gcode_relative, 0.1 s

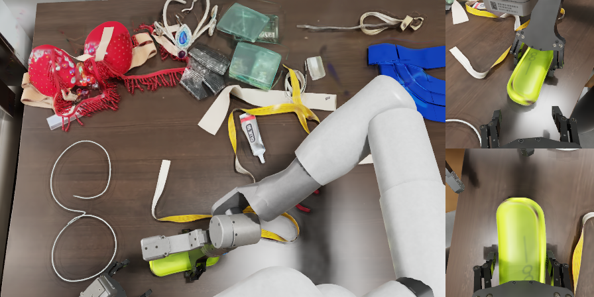R 253 33 27, 12 39 -91, 96 -30 0, 70. L 257 149 64, 16 -83 -54, -98 -19 0, 72. Camera 112 19 1125, 28 -15 -95, -48 -88 0

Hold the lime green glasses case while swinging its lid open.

T1 G91 G1 X0.3 Y0.1 Z-0.4 A0.0 B0.0 C0.0 S72.4
T2 G91 G1 X0.1 Y-1.5 Z-2.3 A0.1 B0.0 C-0.6 S72.4
